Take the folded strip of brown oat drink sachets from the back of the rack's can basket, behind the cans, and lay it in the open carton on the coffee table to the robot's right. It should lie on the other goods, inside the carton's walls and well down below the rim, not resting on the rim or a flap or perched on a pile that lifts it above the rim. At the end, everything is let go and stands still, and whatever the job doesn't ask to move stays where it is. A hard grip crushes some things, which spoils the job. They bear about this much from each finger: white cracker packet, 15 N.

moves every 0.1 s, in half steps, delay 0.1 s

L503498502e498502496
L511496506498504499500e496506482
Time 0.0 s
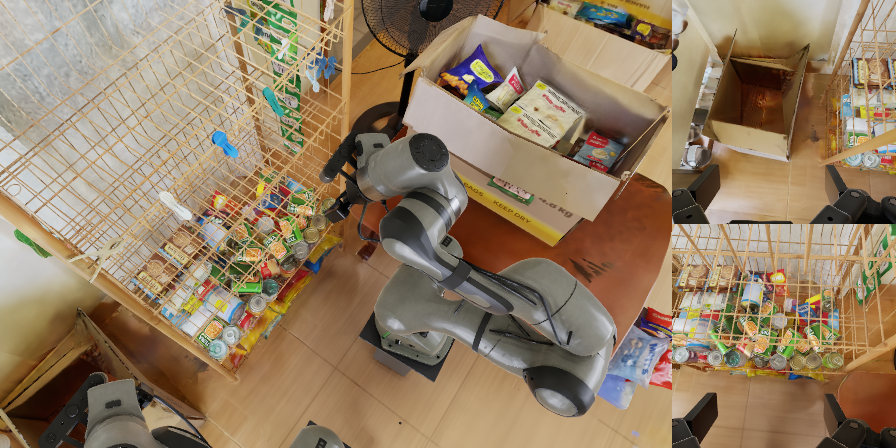C564 R498734380458587525553501585088e609721290 L398734265458588523552502585088e536689205

L523490513497506498500e491510463
L536484515498508496500e484518442
L543480516495510496500e475524425
L548478510494512495500e465528412
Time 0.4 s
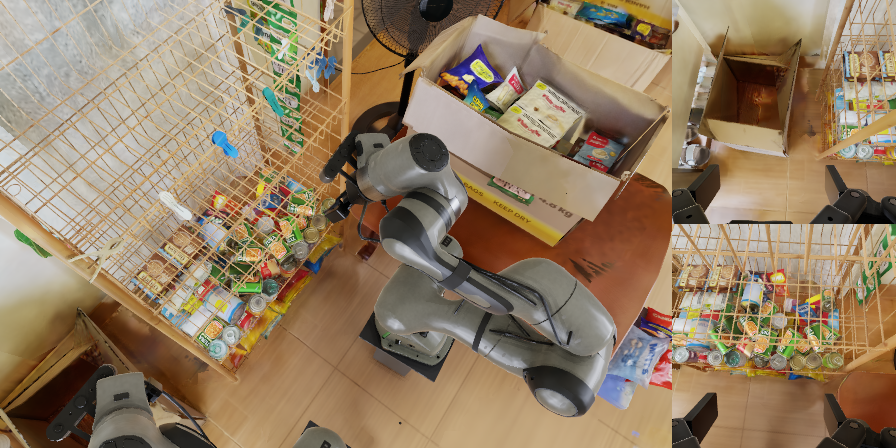C564 R498734380458587525553501585088e609721290 L403732268461589523556503583088e534691197

L549476505492510497500e448530404
L545476497492510497500e431536396
L541478489492508497500e415540394
L532480482492506497500e396542399
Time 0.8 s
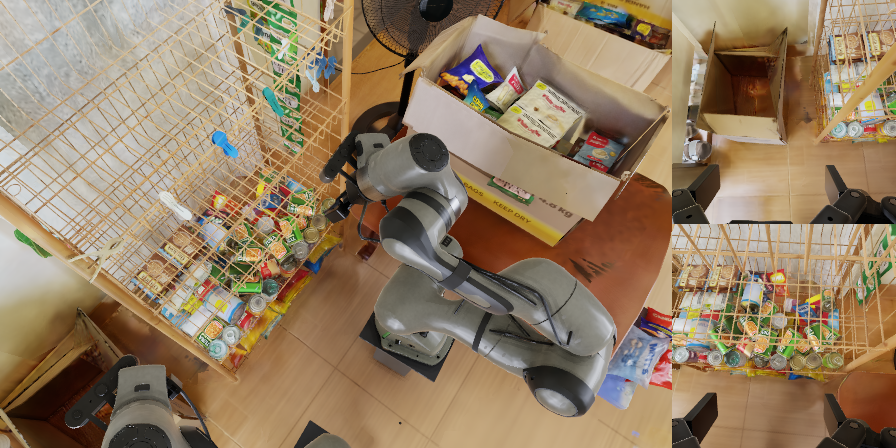C564 R498734380458587525553501585088e609721290 L412727268464591521563507578088e523698179

L520480475491504498500e381544405
L506486469491502498500e365548416
L493492469494500498500e351550431
L481498473494498498500e344554447
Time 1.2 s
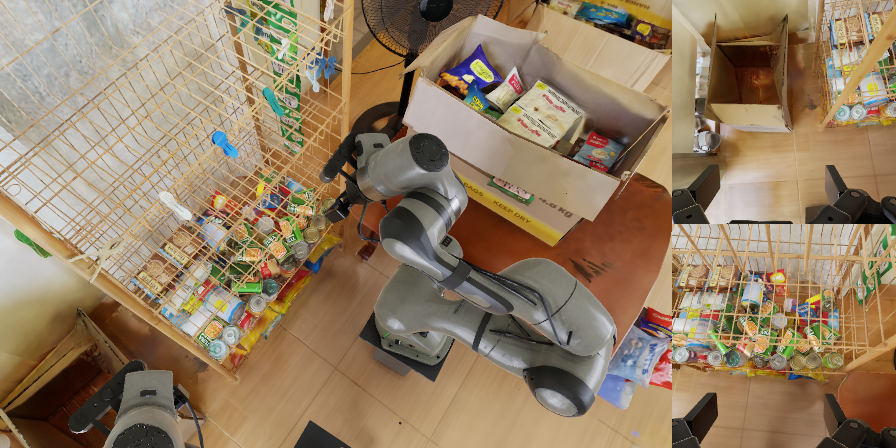C564 R498734380458587525553501585088e609721290 L415724263466593516565510575088e500706162

L469504478494496498500e340554465
L459508484494494498500e341550486
L455514493495492496500e346550503
L454520500495492496500e358550517
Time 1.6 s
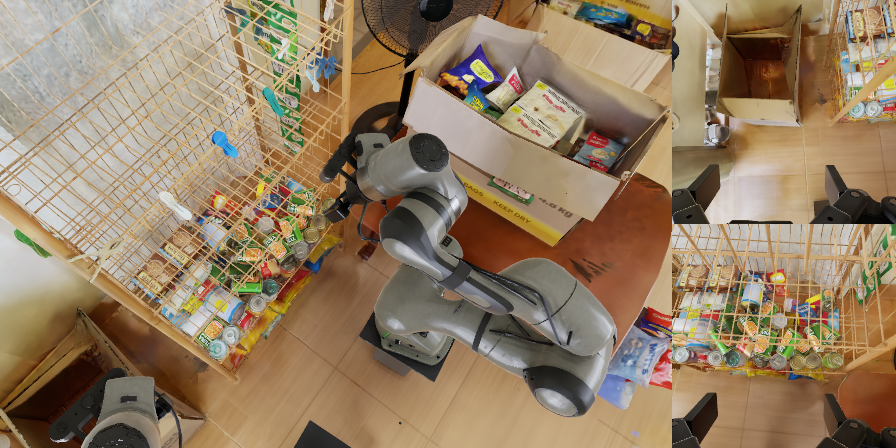C564 R498734380458587525553501585088e609721290 L409725259467594511562513577088e470716156

L454522507494492498500e372546528
L459522511496492499500e390542534
L466522514496494499500e409536536
L472520514497494498500e430530532
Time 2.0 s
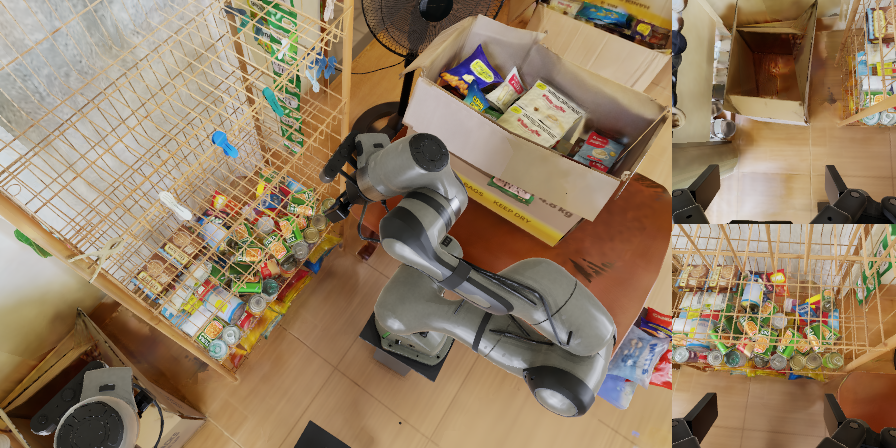C564 R498734380458587525553501585088e609721290 L400730260468595506558515580088e446725161

L479516511497496498500e449520526
L488508506e469512517
L496502499e488506506
hold
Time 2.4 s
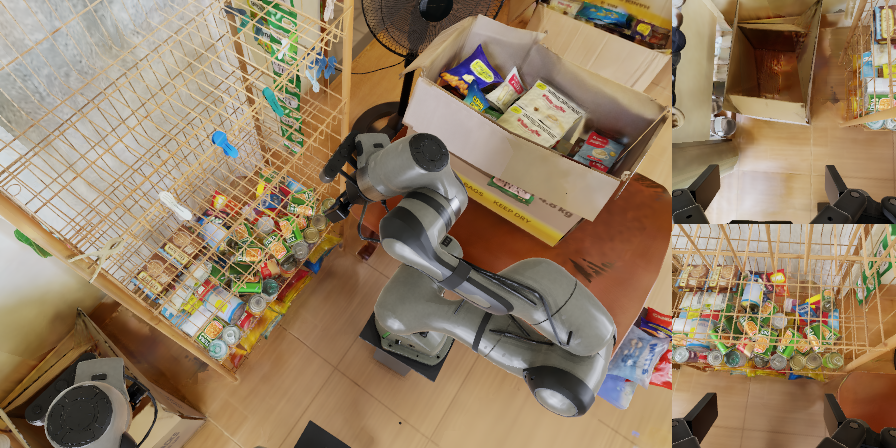C564 R498734380458587525553501585088e609721290 L397733262470595503557515581088e436729166

hold
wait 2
R473506489507512498493
R446512481514526495493
R420526466521538496485
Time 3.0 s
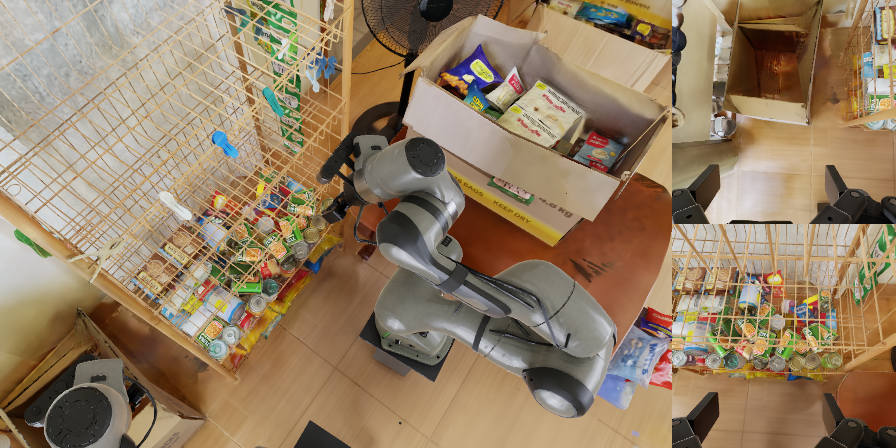C564 R493735378461586533560496580080e607720288 L397733262470595503557515581088e436729165

R418530462523544500490
R420532446528546506478
R422534434533546513486
R431538429538542522475
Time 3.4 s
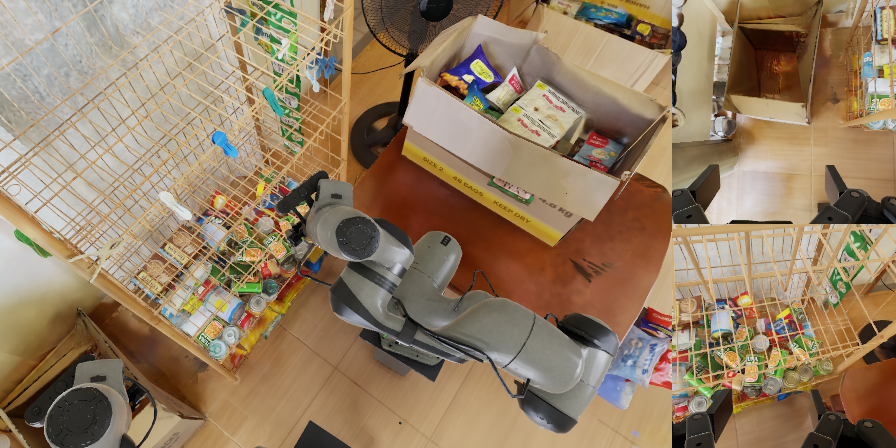C564 R479740370472578556581487558062e602719283 L397733262470595503557515581088e436729165

R439540428541538529485e496534482
R451550436542532537474e509546492
R458560443541526542483
R463572456539518545479
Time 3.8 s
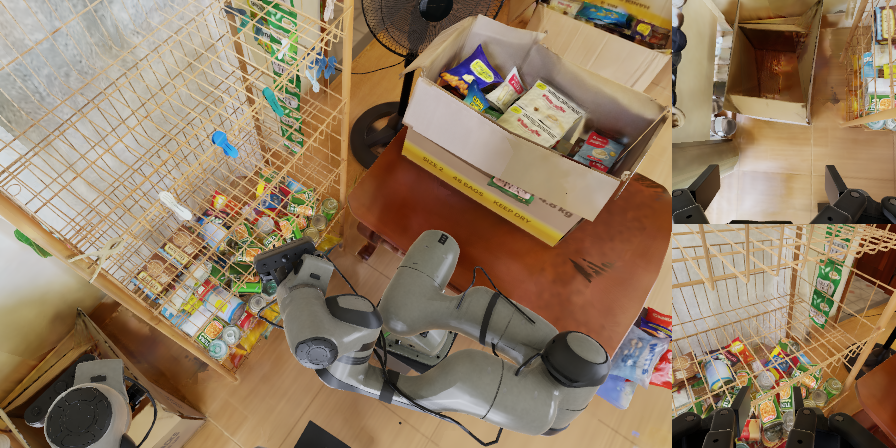C564 R467748356475552582595495532034e601727279 L397733262470595503557515581088e436729165

R461574462536514545488
R458588463531508544479e471550465
R458598460528506542488e459548458
R457614467522500537485
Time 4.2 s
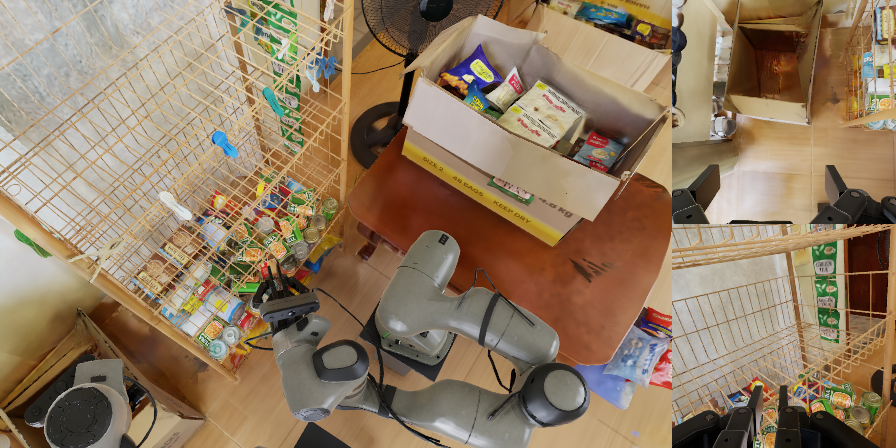C564 R459765348471521593595520525012e599741274 L397733262470595503557515581088e436729165

R460618474520498533495
R456624479512492527495
R454628477504488521500e451548472
R449606491493486512500e440510463
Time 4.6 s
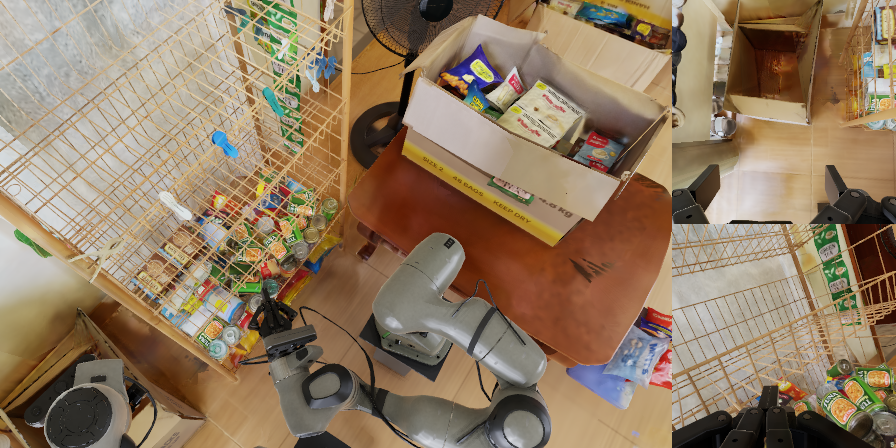C564 R449793341463502593586539534001e588755267 L397733262470595503557515581088e436729165

R444582507489488507500
R437542532485490506498
R437526542487490507498e426508468
R447526545481492505498e419486465
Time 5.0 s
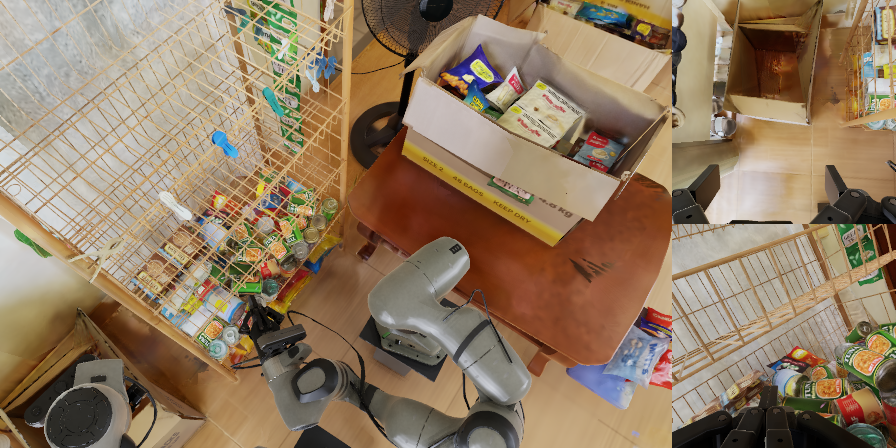C564 R439804345456507590581546536001e577758261 L397733262470595503557515581088e436729165

R455542546473492502498
R466540547470494502498
R476528554472496506498
R494524554473498509498
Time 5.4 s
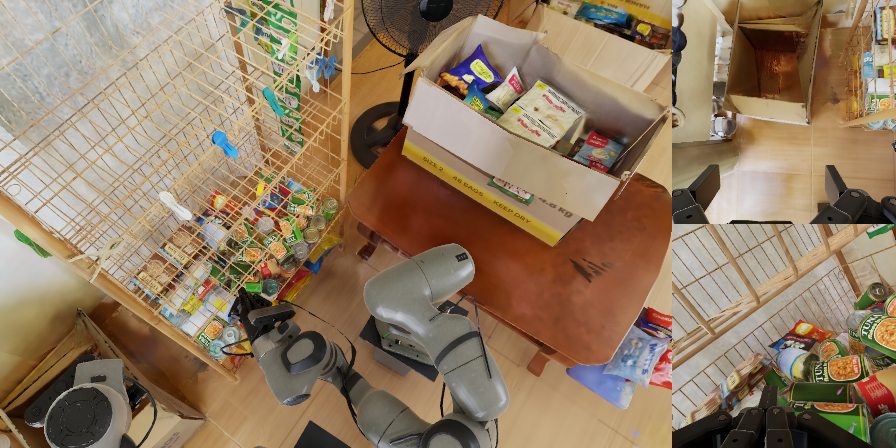C564 R430811355452521585578555531001e559754255 L397733262470595503557515581088e436729165

R501522554470500510498
R513522555471500511498e409456493
R517522553473502512498
R520520553476502514498
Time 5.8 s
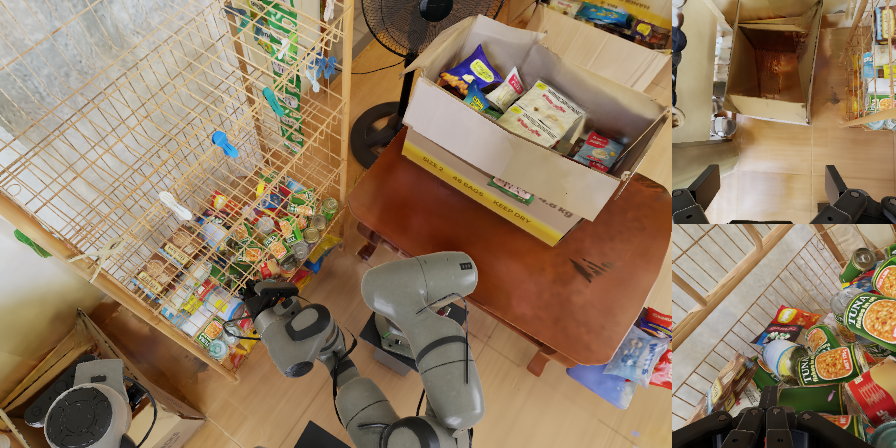C564 R431815366450534580573566518001e541747253 L397733262470595503557515581088e436729165

R524516551478504518498
R522520550478506521498
R520526549480506520498
R507522536481508521498
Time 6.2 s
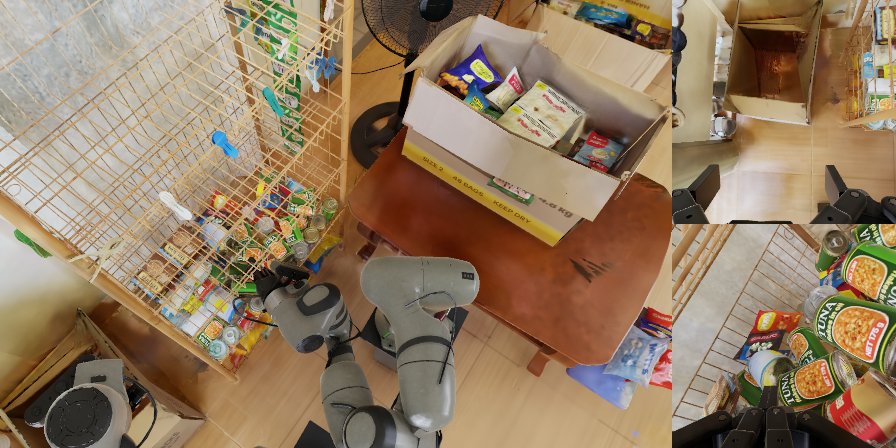C564 R436818377448539576563578503001e524745255 L397733262470595503557515581088e436729165

R498514526484510523498
R490510513486512522498
R494510508487514520498e463484515
R498508516485516519498e453474519
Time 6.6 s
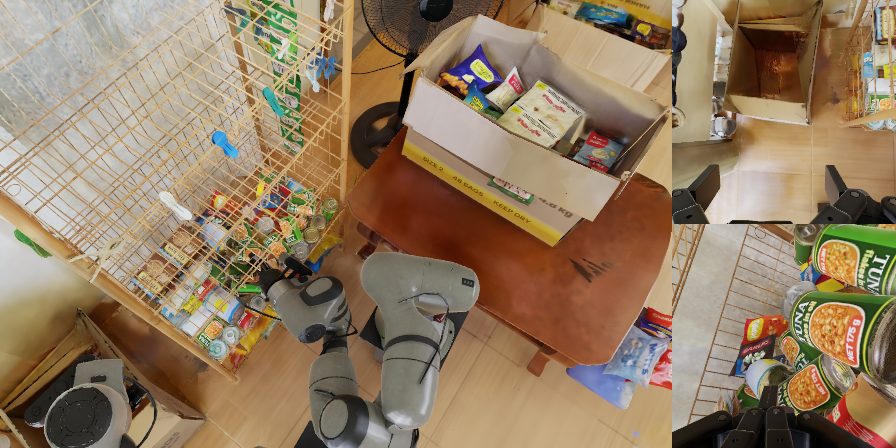C564 R436821382448540575549586489001e513746259 L397733262470595503557515581088e436729165

R494512518484516518498
R496508525487516517498
R500506526488518519498
R498500526491518521498e468496518
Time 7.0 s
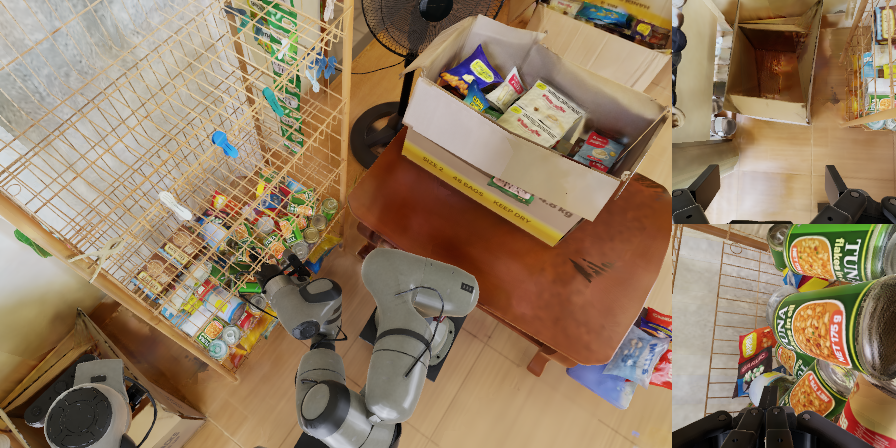C564 R435822386452541578534590474001e505743263 L397733262470595503557515581088e436729165

R492494529493516522498e462498523
R462490529498510526498
R433490524504504528498
R421486514509498527498
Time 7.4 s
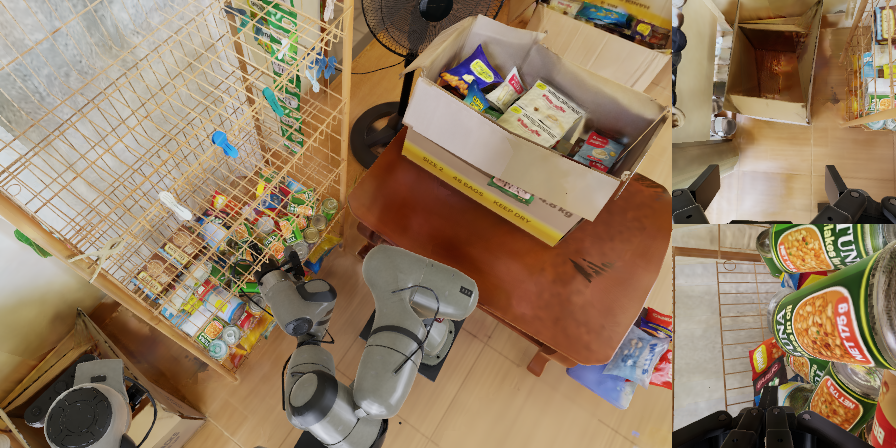C564 R430820392452535581515594468001e499745266 L397733262470595503557515581088e436729165

R425482508510494526498e496576512
R458482503506496515498e487528513
R484494505
hold
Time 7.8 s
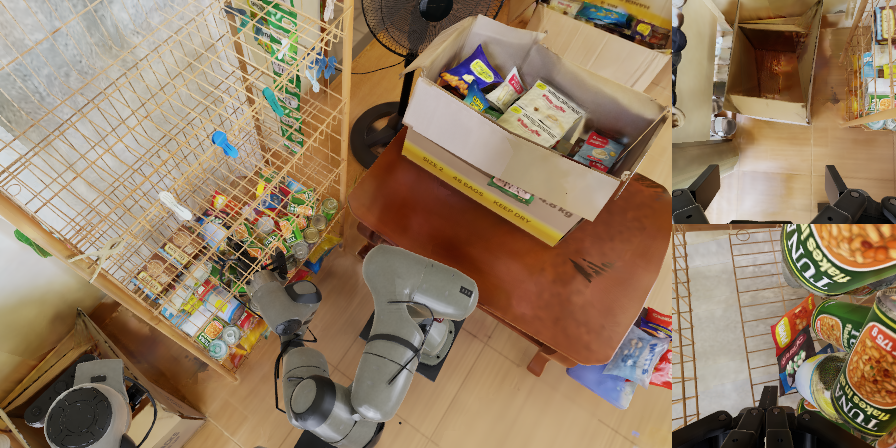C564 R419818394446524581502596473001e499757267 L397733262470595503557515581088e436729165

R502498497
hold
hold
hold
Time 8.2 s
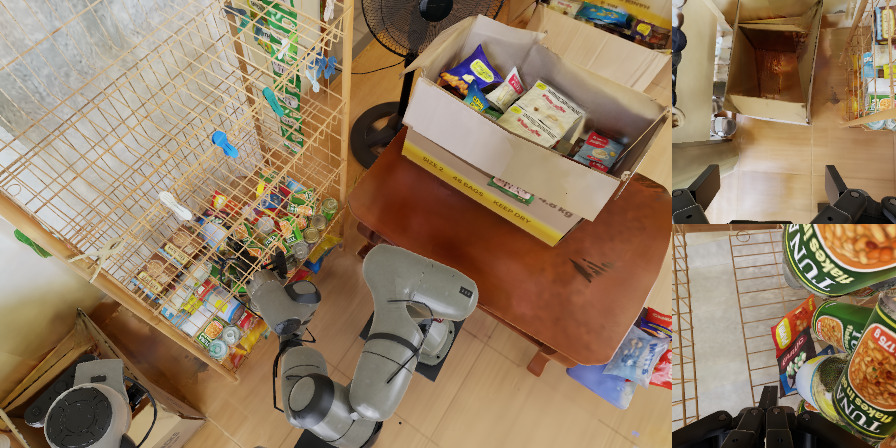C564 R419818394446524581502596473001e498757268 L397733262470595503557515581088e436729165

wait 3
R481498493500498503498
R461494485501494506498
R447488484502492507498
R452488490504494505498
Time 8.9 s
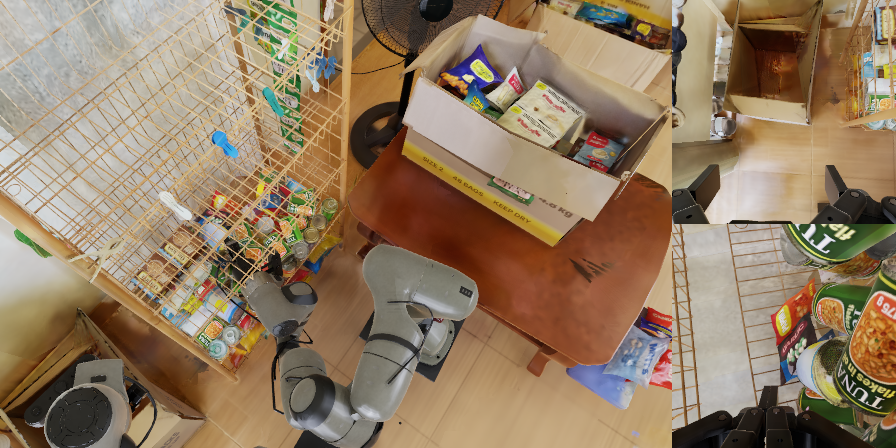C564 R414817391443522579501596473001e499758268 L397733262470595503557515581088e436729165

R455490486504494505498
R457494477502492504498e495508506
R462496473502492501498e495502504
R466494476503492500498
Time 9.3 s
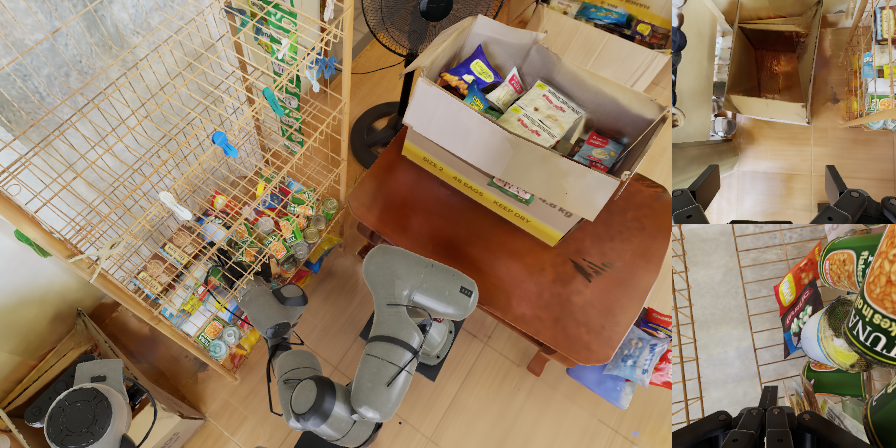C564 R405815387438519576499597475001e499761268 L397733262470595503557515581088e436729165

R469498484504494498514
R476502489505494496512
R485508509501500496525
R492516524495506494515
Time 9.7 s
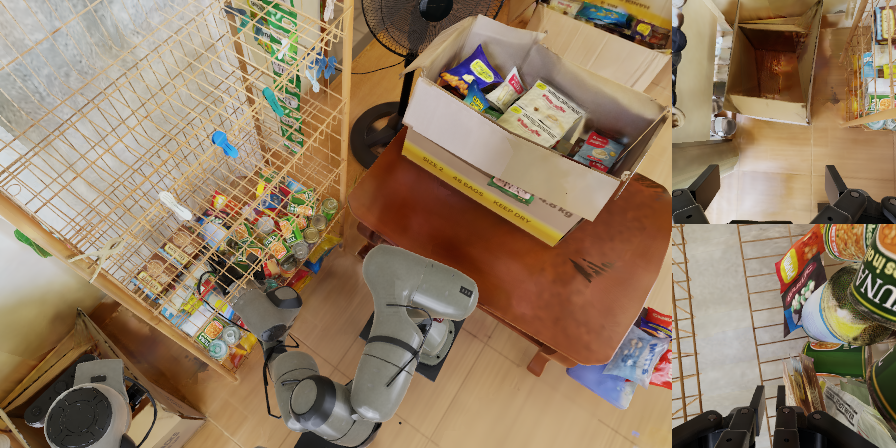C564 R400815384436519574502597477014e498761269 L397733262470595503557515581088e436729165

R493512522495508496529
R490504510496504499520
R493504502498502499525e491496505
R495502506500500500515
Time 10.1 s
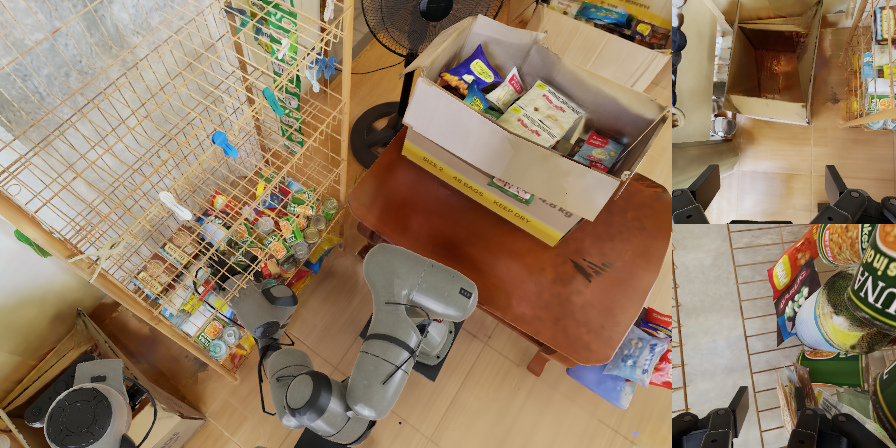C564 R399817387439523576503596474043e496760270 L397733262470595503557515581088e436729165

R492502501502498497521
R489504489505494494514
R492506481503494492506
R495504481503494492500
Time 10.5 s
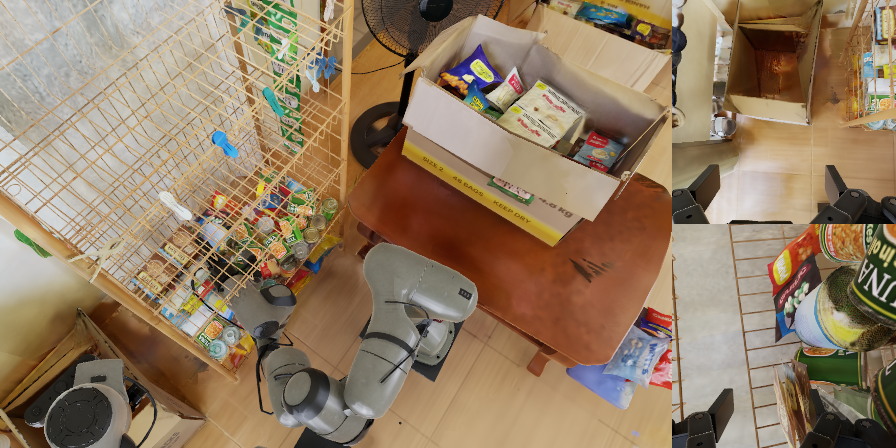C564 R397818386438523575507597476066e495759271 L397733262470595503557515581088e436729165

R498506483505494491500
R497510480505494491500
R500508487501496496500
R499502494
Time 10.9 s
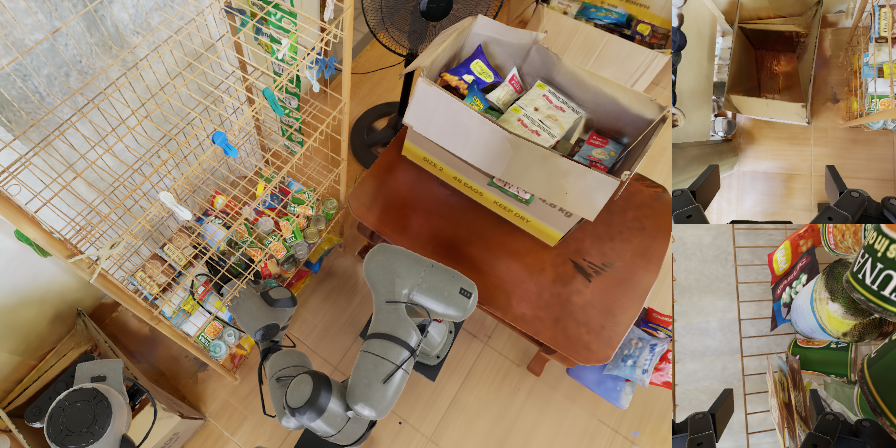C564 R397819383436525573513597478065e496758270 L397733262470595503557515581088e436729165

hold
hold
hold
hold
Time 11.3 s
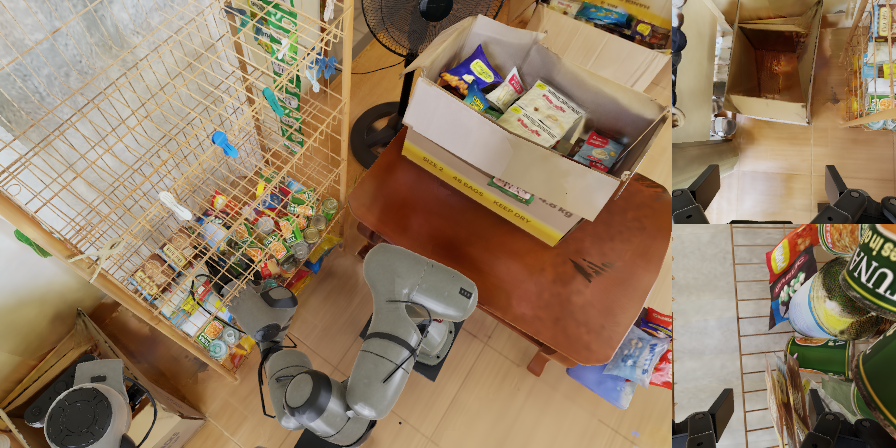C564 R397819382436525573513597478065e495758270 L397733262470595503557515581088e436729165

R492502507502500497500
R487502510505498496500
R485506516504498495500
R488510516501500496500
R490506513498502496500e492500507
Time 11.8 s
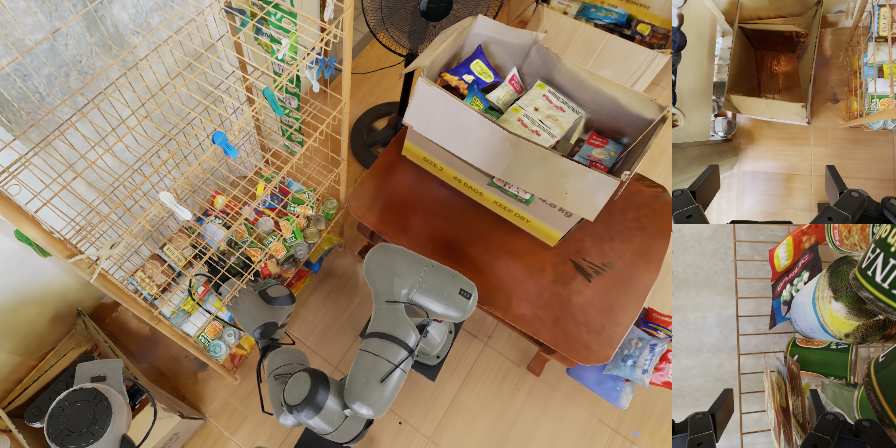C564 R395820384436525573516597480065e494759271 L397733262470595503557515581088e436729165

R491500508
R493504509499502494500
R493510512499502494500
R494508508
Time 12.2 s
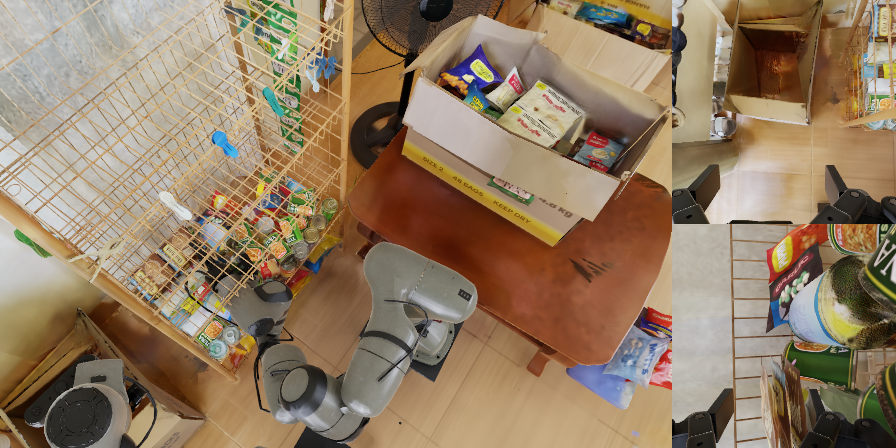C564 R393821386438528573519596480065e492758273 L397733262470595503557515581088e436729165

R495502504
hold
hold
hold
R500500497500500500486
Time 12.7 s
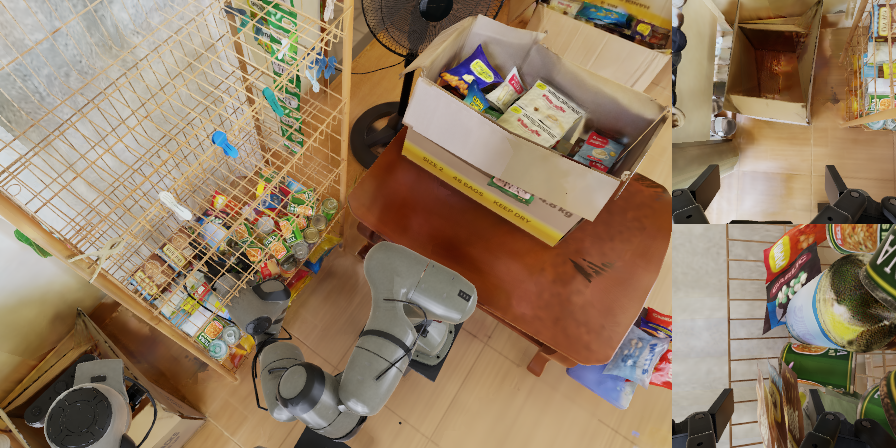C564 R393822387438529573520596479065e491758273 L397733262470595503557515581088e436729165

R500500497500500500486
R502500497500500500460
R503500500500502500460
R503498500500502500460
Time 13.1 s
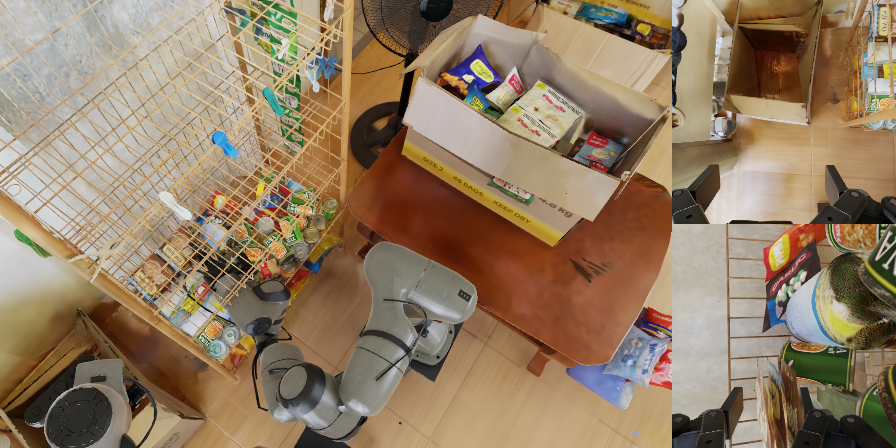C564 R393822387438529573520596479046e492758273 L397733262470595503557515581088e436729165

R501498498500500500460
R500498500500500500468
R500498503500500500472
R505492494499500504474
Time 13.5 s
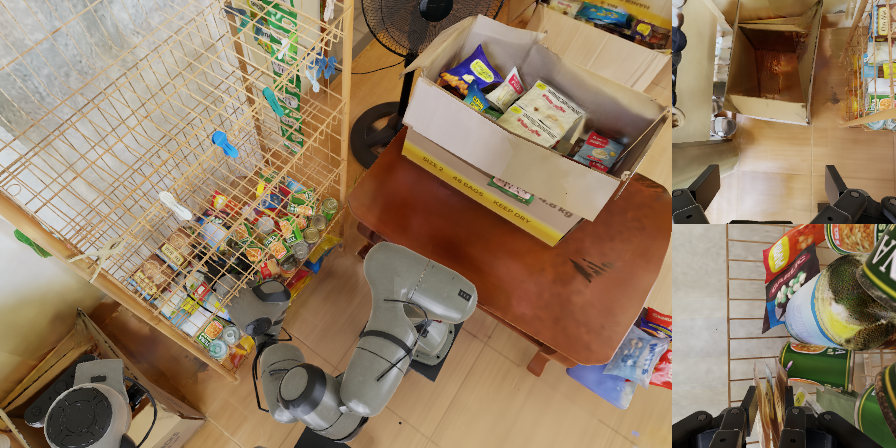C564 R393822387439529574520596479026e492758273 L397733262470595503557515581088e436729165

R510486487500500510474
R524472478499502517474
R535464471500502523490
R524474478501500516490
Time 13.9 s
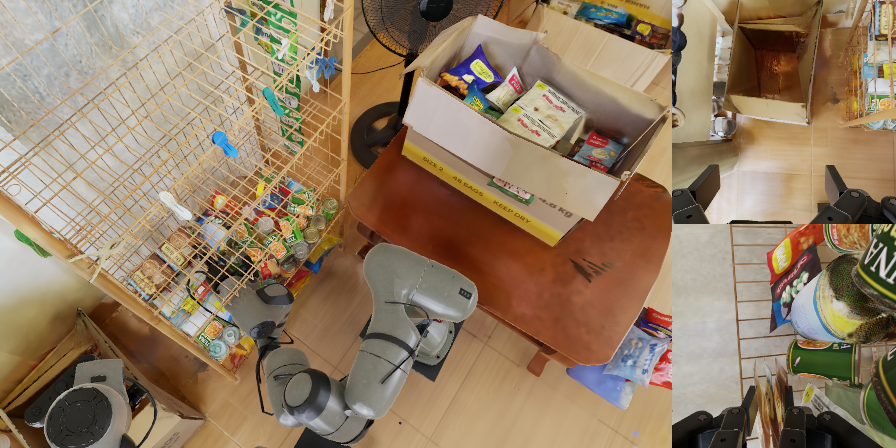C564 R396817383436523574509597478025e496760270 L397733262470595503557515581088e436729165

R511492493
R497500508
R494496508
R497498498
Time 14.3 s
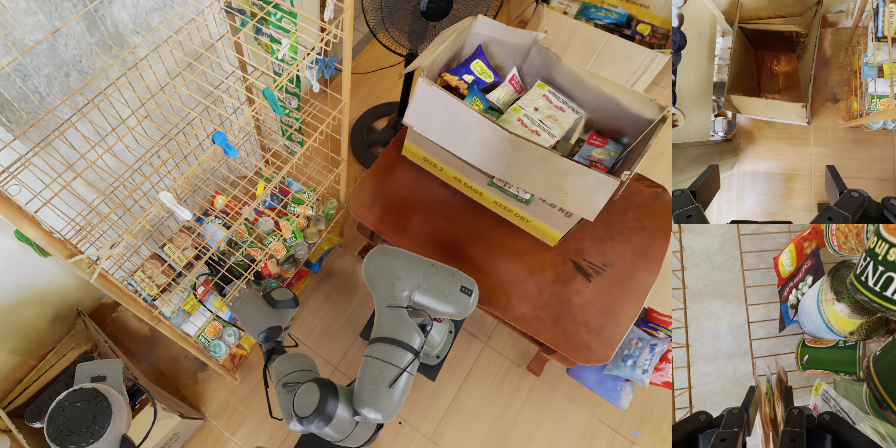C564 R398816383436521574507597478025e500762268 L397733262470595503557515581088e436729165

hold
hold
hold
hold
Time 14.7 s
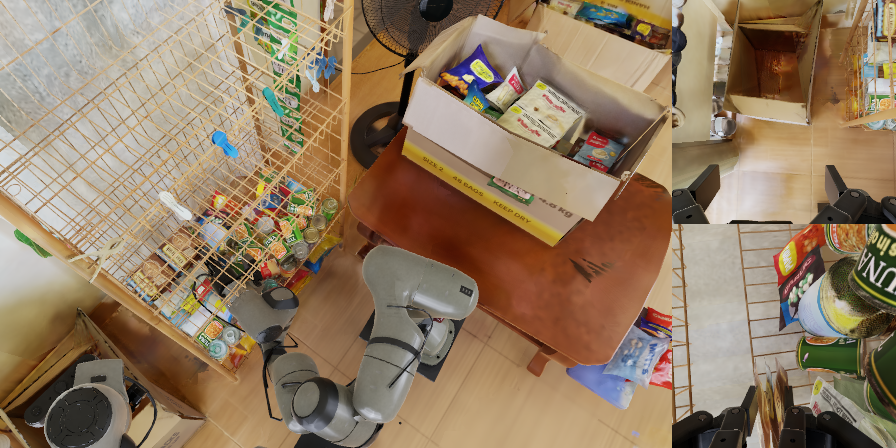C564 R398816382436521574507597478025e500762268 L397733262470595503557515581088e436729165

hold
R529492528497508513490
R558484552493516525490
R582494561496516515490
R580510547496514502490e482478507
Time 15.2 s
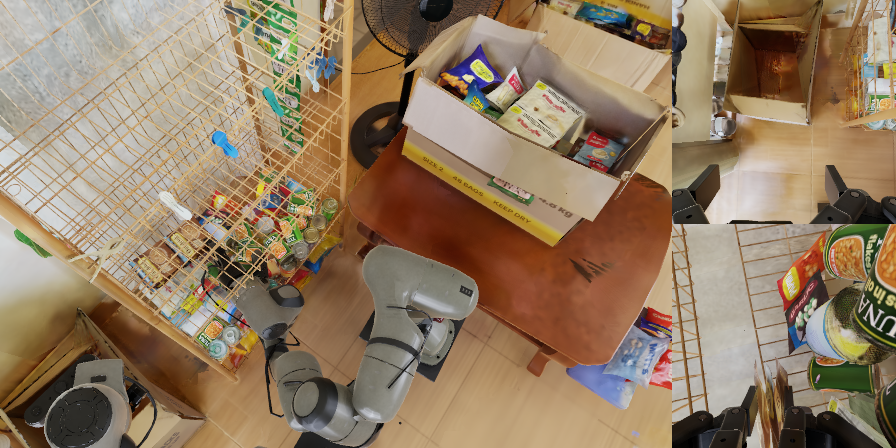C564 R406814389440517578496597475025e499762268 L397733262470595503557515581088e436729165

R577522522494510485490
R570528501492508474490
R544522519493516479490
R520506549496526492490
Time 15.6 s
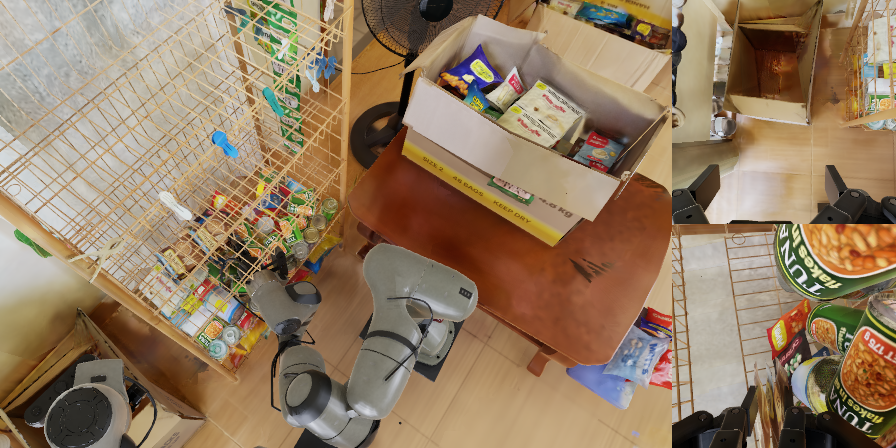C564 R421819394449527582504596471025e498756268 L397733262470595503557515581088e436729165

R505504542498526499490
R519508515496522502490
R549496467494516505490
R563484438494512508490e659536451
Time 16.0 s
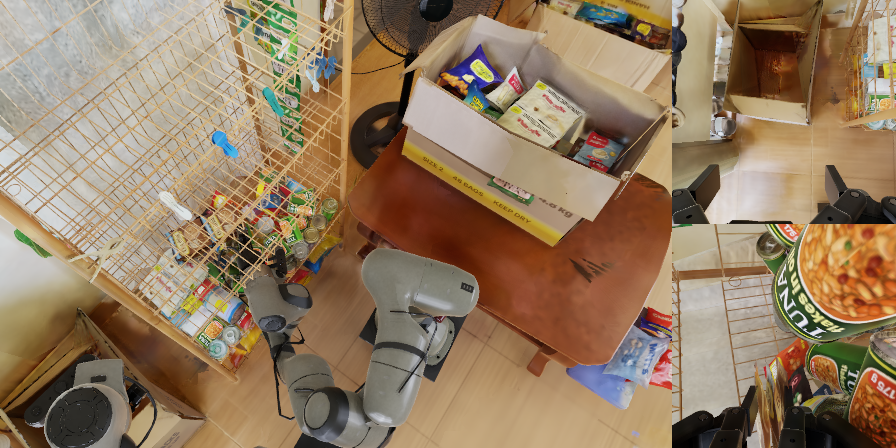C564 R425821401465531588499594467025e510765264 L397733262470595503557515581088e436729165

R553482415493504502490
R533486409494498498490
R506490404502484494490
R502488403512474491490
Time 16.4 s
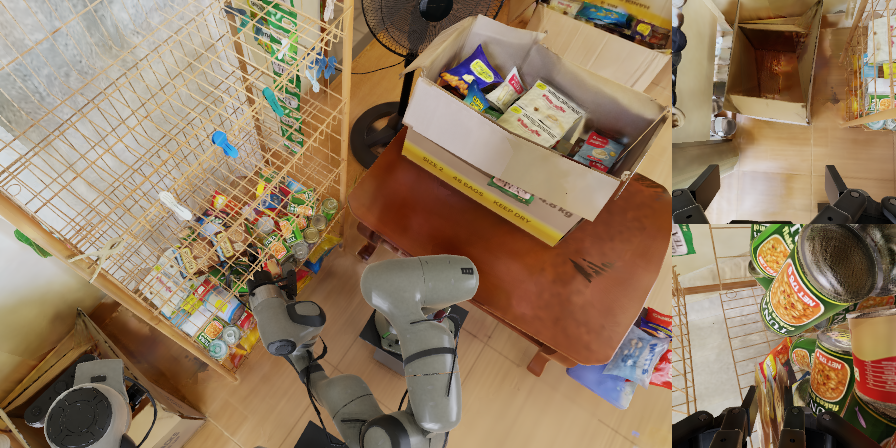C564 R433818380463535586501593463025e542766257 L397733262470595503557515581088e436729165

R529478414519472489490
R556468422520476487490
R573444445512492484490e663478538
R571434454504504485490e642458542
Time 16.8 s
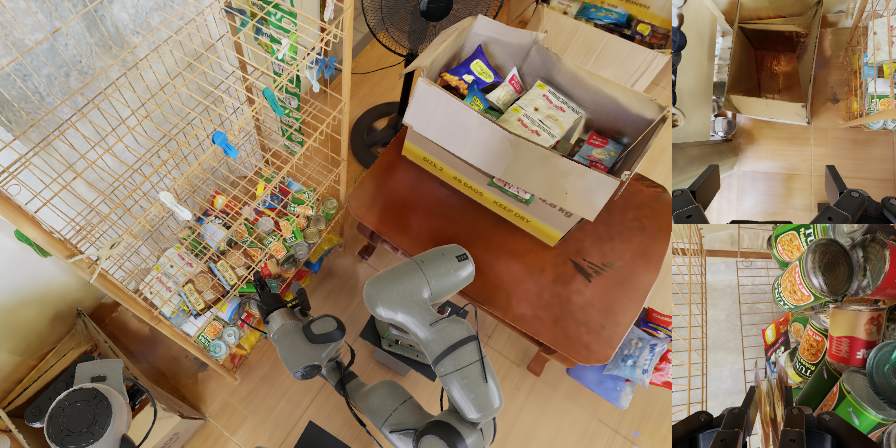C564 R440814365452529583514596475025e565764259 L397733262470595503557515581088e436729165

R563432465499514482490
R557440466499518482490
R567446469495522481490e570454537
R577446463492522481490e578464550
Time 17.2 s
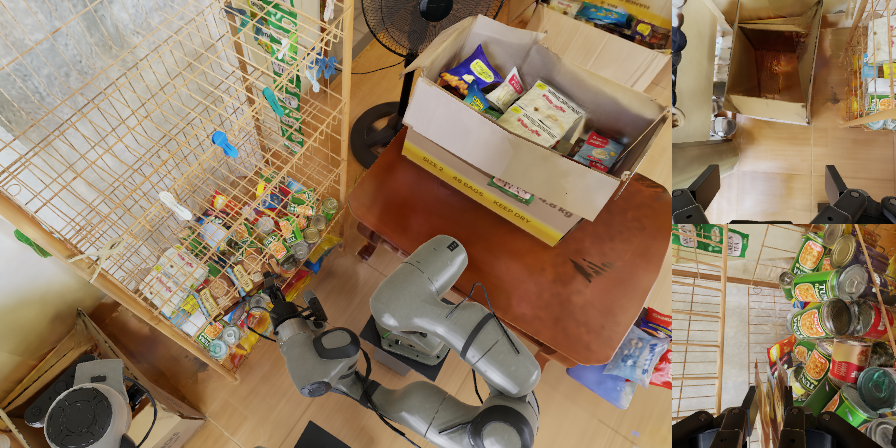C564 R453802357464535586523593472025e588754267 L397733262470595503557515581088e436729165

R594444474490522477490
R600440489491522473490
R601438507490524464490
R600434511493522457490
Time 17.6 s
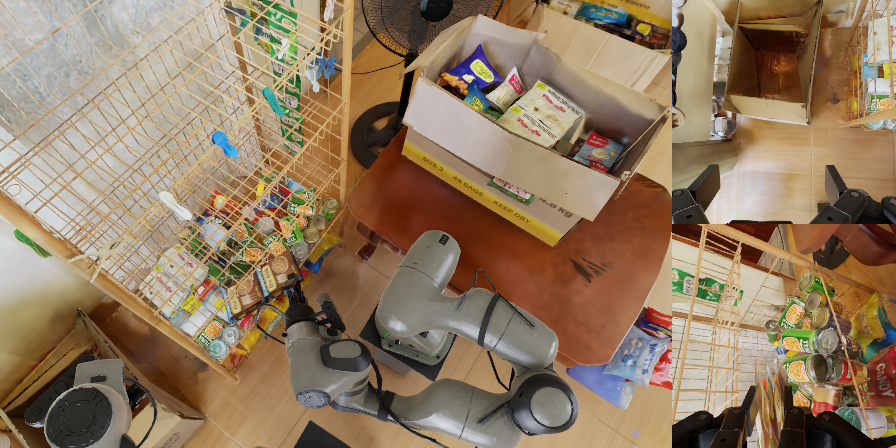C564 R473791353486547587535585460025e600744276 L397733262470595503557515581088e436729165

R594426519494522455490
R586420526495522458490
R573408539492522461490
R563398543493524464490e448452460
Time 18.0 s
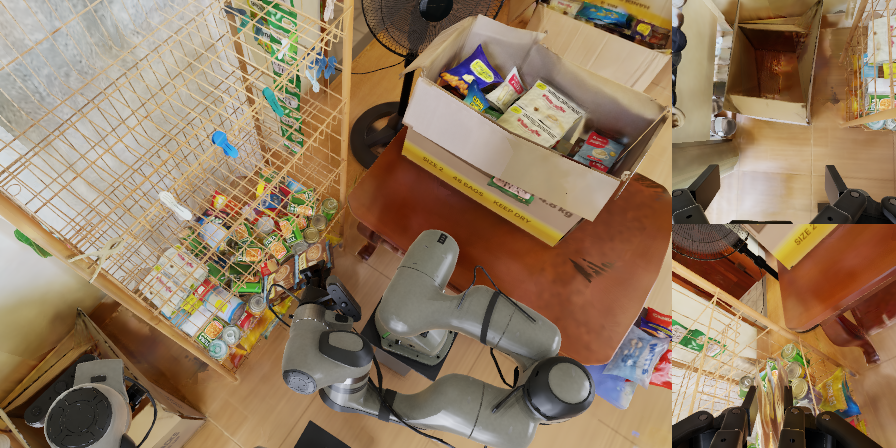C564 R493777358516551584553568449025e600736276 L397733262470595503557515581088e436729165

R559386551493526469490e436448455
R560384554494526475490
R568380563495526481490
R575380566497528485490e427472464
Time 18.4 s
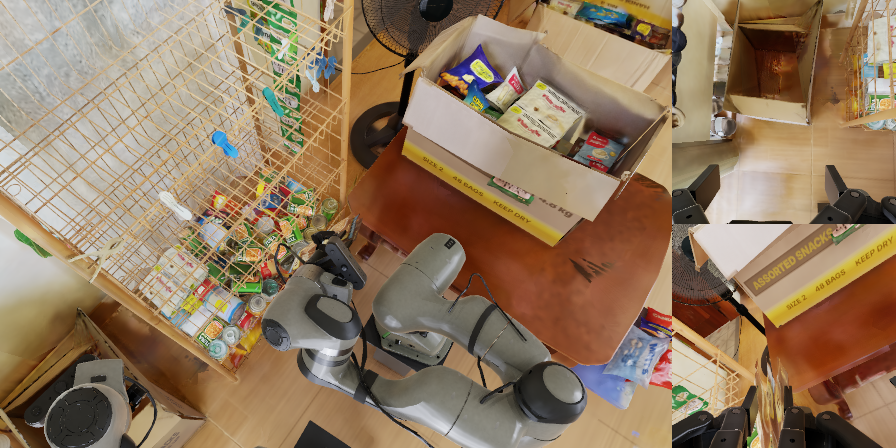C564 R506756369542550576555552435024e587727267 L397733262470595503557515581088e436729165

R581384568496530492490e426460471
R579386568497528498490
R585388566502526501490
R590388567506524505490
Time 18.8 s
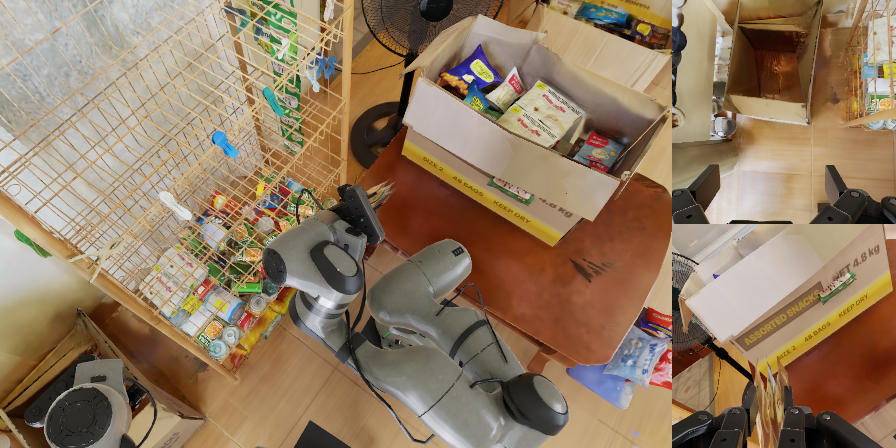C564 R523734383559550563542548423024e572721261 L397733262470595503557515581088e436729165

R582406561507520508490e445466496
R571420552508516509490e465456506
R555436540509512507490
R554438534511510509490
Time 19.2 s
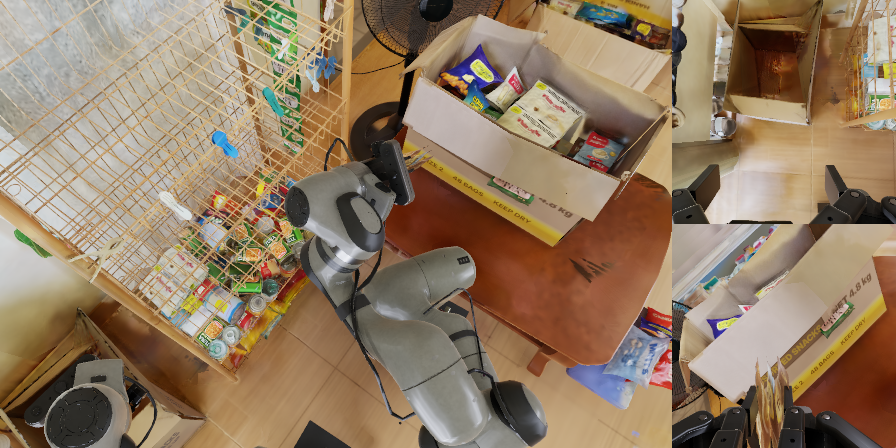C564 R541716396565552556527554420024e558715259 L397733262470595503557515581088e436729165

R533460520508506503490
R511480509
R495496496
R498494496
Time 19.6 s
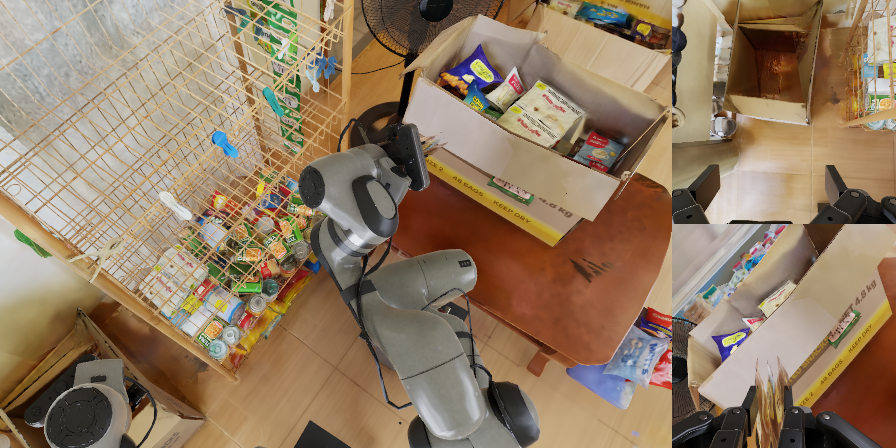C564 R545712399565551556524556421024e555713259 L397733262470595503557515581088e436729165

R501492496
R501494498
hold
hold
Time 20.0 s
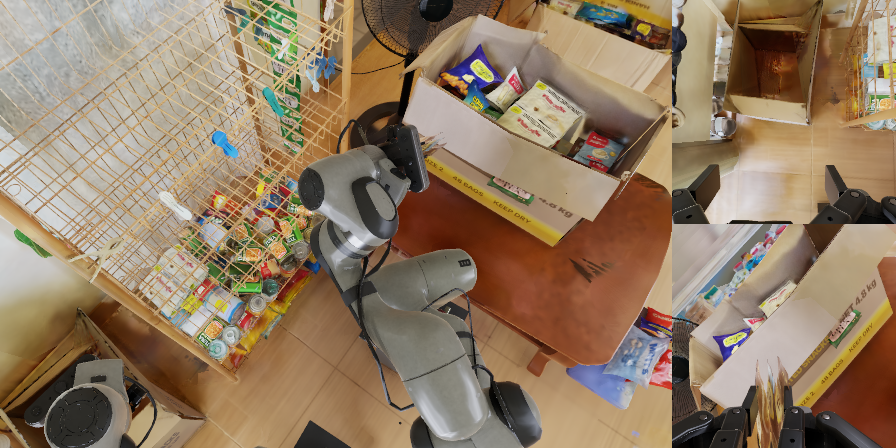C564 R545711399565551556524557421024e556714259 L397733262470595503557515581088e436729165

hold
R518480509506502505490
R537462518511504509490
R556446528517504511490
R561446529517504511490e499496502
R581432535525504514490e502496501
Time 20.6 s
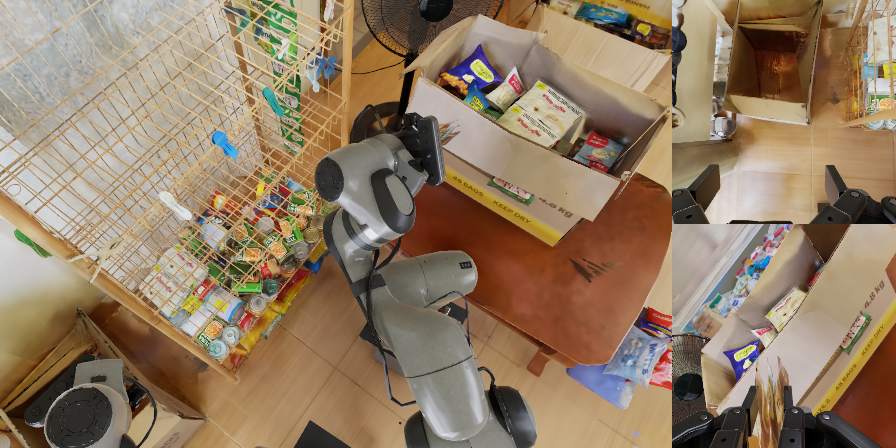C564 R553703402564549559517565426024e554714259 L397733262470595503557515581088e436729165

R597422542527504518490
R611418546528504516490
R613424544528506516490
R614436548525504514490
